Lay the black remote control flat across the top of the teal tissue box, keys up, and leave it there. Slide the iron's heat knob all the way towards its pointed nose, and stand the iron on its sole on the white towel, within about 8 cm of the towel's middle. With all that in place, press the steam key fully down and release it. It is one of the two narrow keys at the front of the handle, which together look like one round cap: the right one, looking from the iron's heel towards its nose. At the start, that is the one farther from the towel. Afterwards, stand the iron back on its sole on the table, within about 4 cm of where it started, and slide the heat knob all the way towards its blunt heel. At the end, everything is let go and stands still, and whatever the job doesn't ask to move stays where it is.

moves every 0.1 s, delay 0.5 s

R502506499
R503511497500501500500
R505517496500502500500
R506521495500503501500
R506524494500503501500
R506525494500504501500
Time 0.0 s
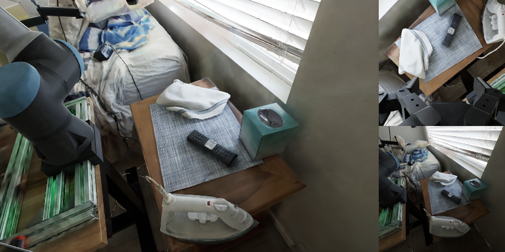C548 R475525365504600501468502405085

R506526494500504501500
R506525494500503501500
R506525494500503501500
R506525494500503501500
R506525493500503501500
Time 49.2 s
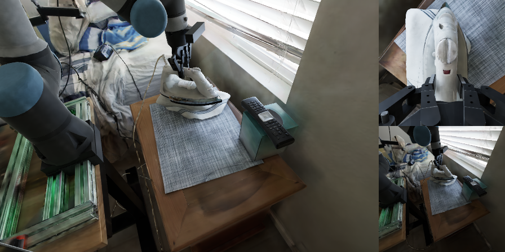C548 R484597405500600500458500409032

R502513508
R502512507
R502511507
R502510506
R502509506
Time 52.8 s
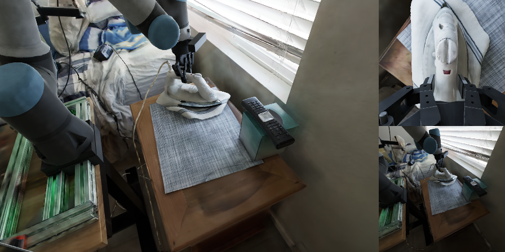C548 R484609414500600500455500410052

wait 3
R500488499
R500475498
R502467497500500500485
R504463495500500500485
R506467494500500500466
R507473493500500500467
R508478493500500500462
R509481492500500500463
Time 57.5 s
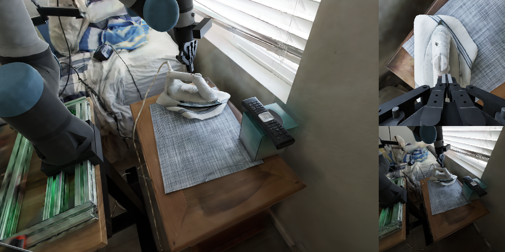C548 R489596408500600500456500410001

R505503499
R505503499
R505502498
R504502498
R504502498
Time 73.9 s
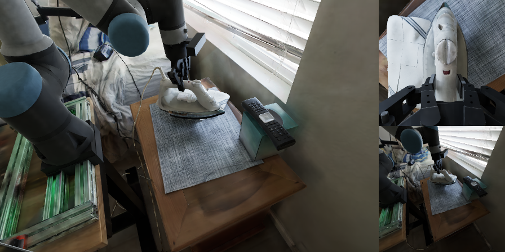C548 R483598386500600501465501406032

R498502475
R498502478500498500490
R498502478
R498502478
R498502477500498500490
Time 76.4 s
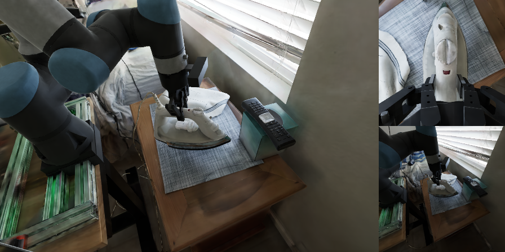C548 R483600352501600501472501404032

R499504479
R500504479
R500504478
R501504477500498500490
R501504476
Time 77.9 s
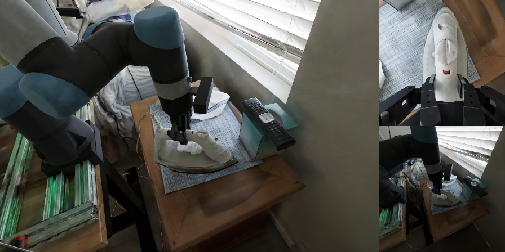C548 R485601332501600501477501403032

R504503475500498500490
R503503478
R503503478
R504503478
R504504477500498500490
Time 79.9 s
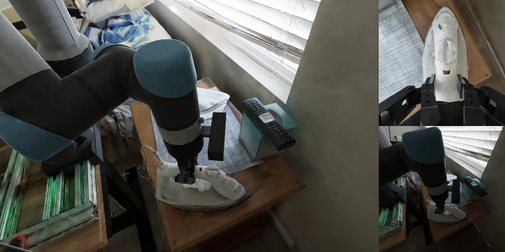C548 R490604304500600500483500402032

R502509483
R502509485
R502509486500499500490
R502508487
R501508488
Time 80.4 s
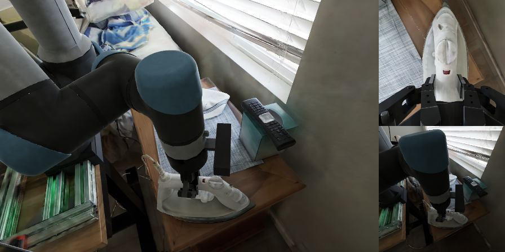C548 R491605297500600500484500401032

R501507489
R501507491
R501506492
R501506493
R501505493
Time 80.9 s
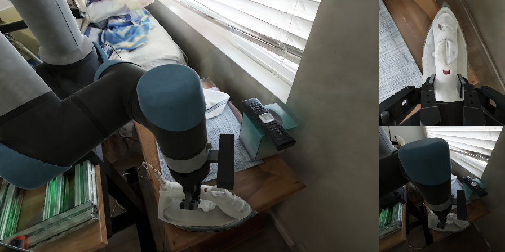C548 R492607293500600500485500401032

R501505494
R501505494501499500490
R501505495
R501504495
R501504496
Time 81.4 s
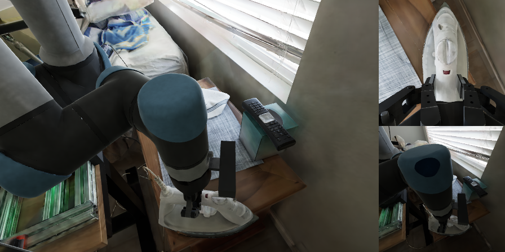C548 R492609291500600500485500401032

R501504497
R501505498
R500505499
R500506499
R500506500
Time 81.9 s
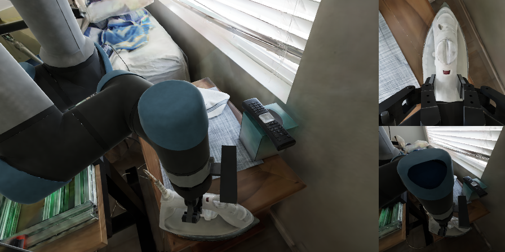C548 R492610289500600501486501401032

R500506500
R500506500
R499505500
R499505500
R499504501
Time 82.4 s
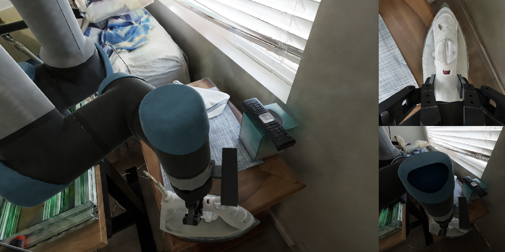C548 R492611288500600501486501401032

R499504501500500501540
R499503501500500501540
R499503501500500501540
R499503501500499501540
R500502501500499500540
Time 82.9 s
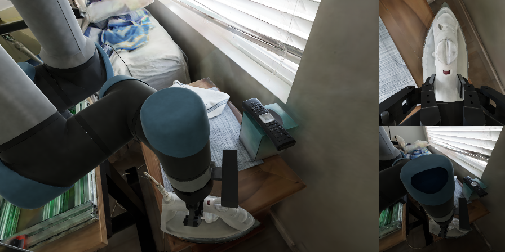C548 R493612288501600500486501401032

R500501501500499500529
R500501501500500500514
R500500501500500500513
R500500501500500500505
hold
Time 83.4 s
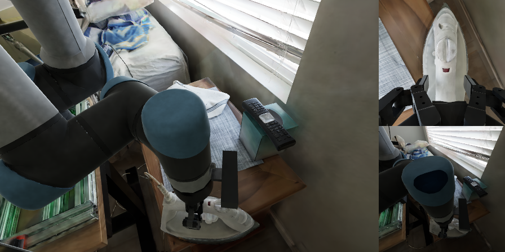C548 R492612288500600500486500401071

hold
hold
hold
hold
hold
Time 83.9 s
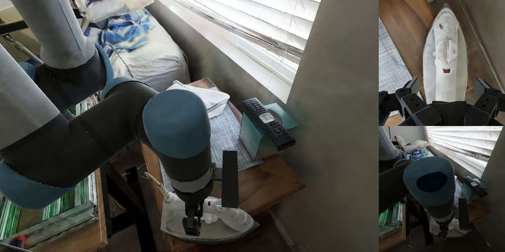C548 R492612288500600500486500401085

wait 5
R504502498492500501500
R508504496484500502500
R512506494477500504500
R515507493472500504500
R516508493469500505500
R517507493468500505500
R518507493467501504500
R519507493467501504500
R519507493467500504500
R519507493467500504500
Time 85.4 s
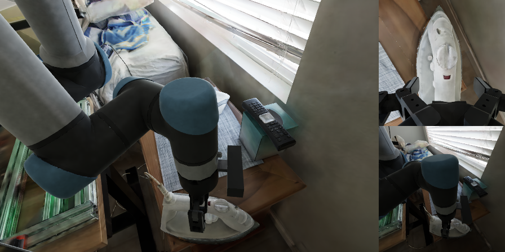C548 R495614287497599484487483402085

R514509492475500503500
R510510491483500502500
R505510492490500501500
R502510493495500501500
R498508495
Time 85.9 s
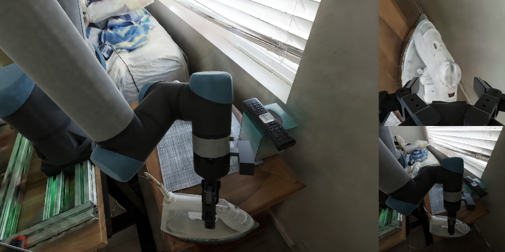C548 R500616284492585448488448416085

R496506497
R492504498
R489503499
R489503500
R488502500
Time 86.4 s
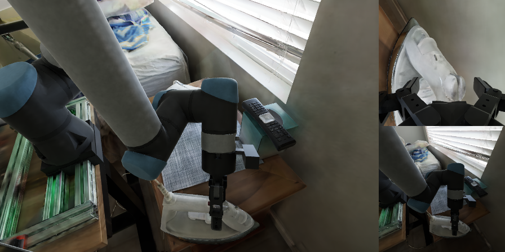C548 R502618282491577437489436424085

R488502500
R488502500
R489502500
R489502500
R490502500
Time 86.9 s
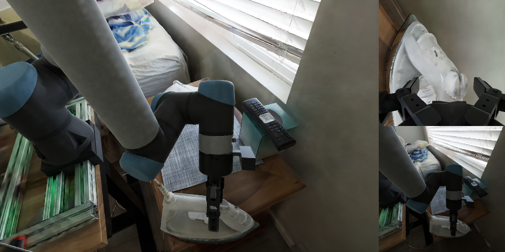C548 R501619282491576436489435424085

R490502500
R491502500
R492502500
R492502500
R493502500
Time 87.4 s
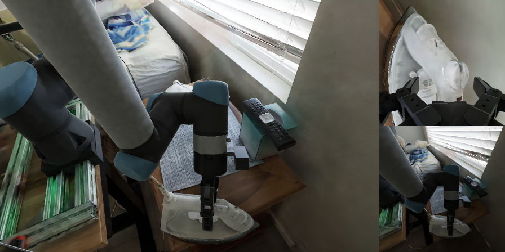C548 R498619282491576436489435424085

R493502500
R494502500
R495502500
R495502500
R495502500
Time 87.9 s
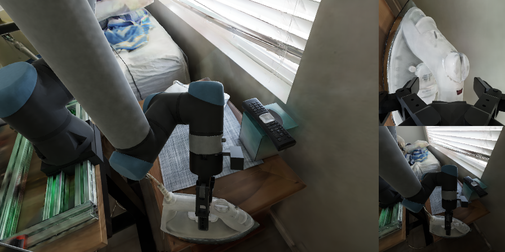C548 R495619283491576436489435425085

R495502500
R494502500
R494502500
R494502500
R494502500
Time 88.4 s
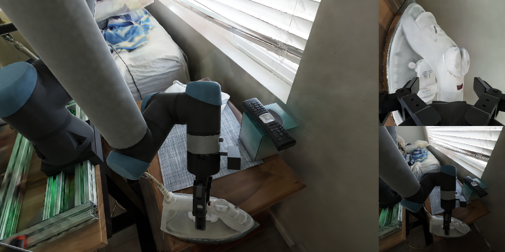C548 R494619283491576436489435425085

R495502500
R496502500
R496502500
R497502500
R498502499
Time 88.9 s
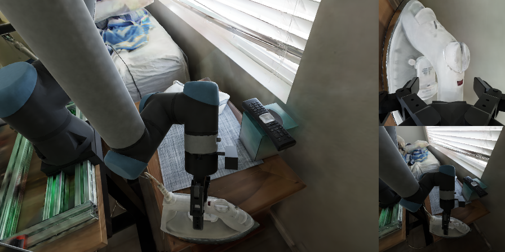C548 R493619283491576436489435425085

R498502499
hold
hold
hold
hold
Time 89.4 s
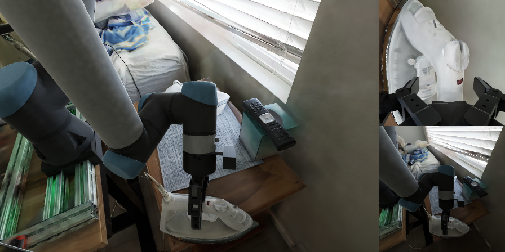C548 R492619283491576436489435424085

hold
R501495506
R501491511
R504475523
R507460534
R509444538
R509433539
R508425534
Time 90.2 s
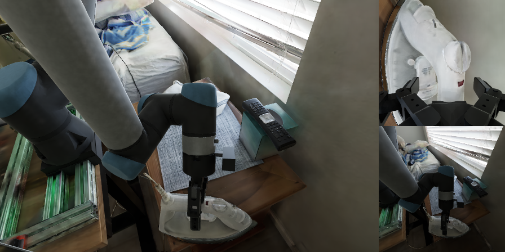C548 R491619283490577436489436424085

R506419528
R505436519
R504454512
R503472507
R503484504
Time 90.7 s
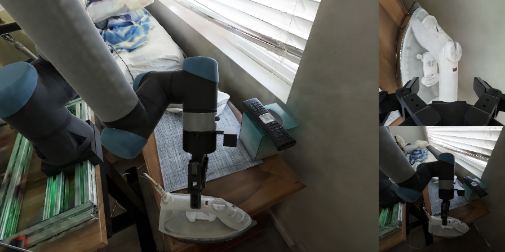C548 R493608292490577437489436424085

R503490502
R503494501
R502497500
hold
hold
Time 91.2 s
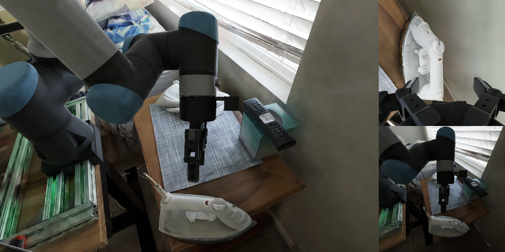C548 R493591298489577437490436424085

R500502500
R500502500
R500503500
R499503500
R499502500
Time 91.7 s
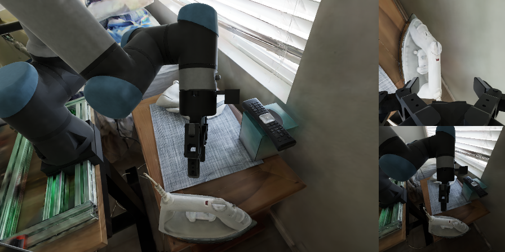C548 R494589298490576436489435424085

hold
hold
hold
hold
hold
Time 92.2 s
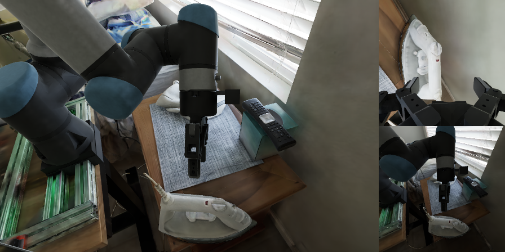C548 R494590298491576436489435424085

hold
hold
hold
hold
hold
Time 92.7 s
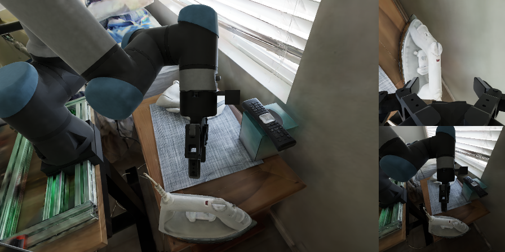C548 R494590298491576436489435424085

hold
hold
hold
hold
hold
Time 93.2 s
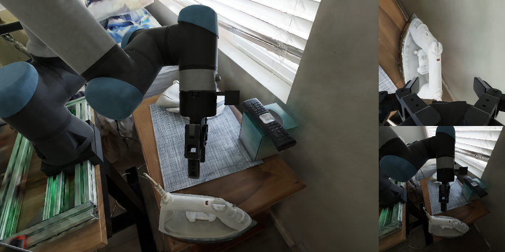C548 R494590298490576436489435424085

done
